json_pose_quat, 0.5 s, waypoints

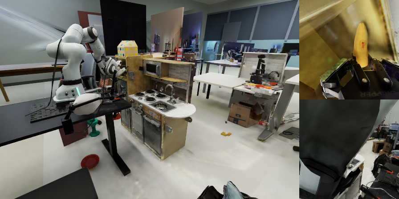R 639 393 222, 75 22 -63, -65 45 -62, 32. Camera -111 -1161 590, 53 76 -38, 82 -58 0
{"arm": {"position": [0.639, 0.393, 0.222], "rotation": [0.411, -0.508, 0.745, -0.133], "gripper": 0.032}}

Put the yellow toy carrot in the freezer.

{"arm": {"position": [0.636, 0.391, 0.223], "rotation": [0.410, -0.508, 0.745, -0.133], "gripper": 0.058}}
